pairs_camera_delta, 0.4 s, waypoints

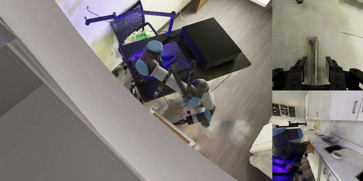R 334 291 1563, -92 30 24, 28 11 95, 28. Camera 1608, 0 -43 -90

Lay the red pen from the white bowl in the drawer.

position x=+35 y=-10 z=-14 rotation rx=-0.4 ry=+0.1 rz=+0.1
